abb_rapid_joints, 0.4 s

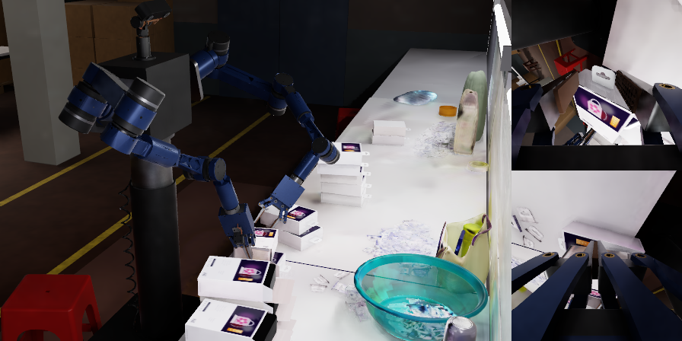R joints -26 39 -115 -118 -40 -18, 375 -187 98, 15 35 -92, -96 -17 -22, 0. L joints 20 81 -42 45 -69 48, 343 29 92, -47 -45 -76, 81 14 -57, 49. Camera 934 -1679 946, -32 88 -34, 94 34 0
T_ROB_R: MoveAbsJ [-26.4,39.1,-114.7,-117.8,-39.8,-18.1], vmax, fine, tool0;
T_ROB_R: g_MoveTo 0.0;
T_ROB_L: MoveAbsJ [20.1,81.1,-42.1,44.6,-69.2,48.5], vmax, fine, tool0;
T_ROB_L: g_MoveTo 48.9;

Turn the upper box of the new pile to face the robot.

T_ROB_R: MoveAbsJ [-27.7,41.0,-113.2,-119.6,-39.1,-17.2], vmax, fine, tool0;
T_ROB_L: MoveAbsJ [20.5,84.1,-38.3,44.8,-69.5,49.5], vmax, fine, tool0;
T_ROB_L: g_MoveTo 49.7;
